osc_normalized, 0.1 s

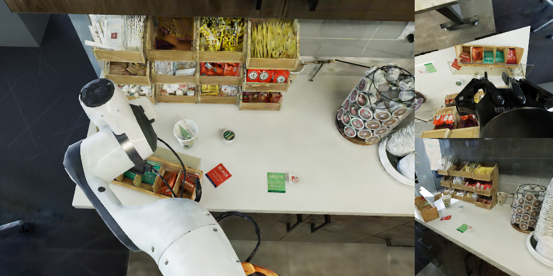R 492 352 276, 11 -2 -99, 17 99 0, 48. Camera 126 120 1112, 45 4 -89, 10 -100 1

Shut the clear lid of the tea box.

[0.000, -0.002, 0.002, 0.000, 0.000, -0.004, -0.08]
